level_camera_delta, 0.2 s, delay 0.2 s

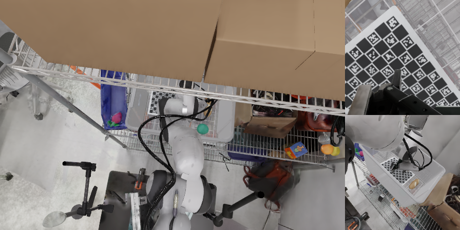R 47 1233 381, -4 100 -7, -70 -8 -71, 87. Camera 1328, 0 96 29, 100 0 0

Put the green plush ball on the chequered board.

R551496473490544492501
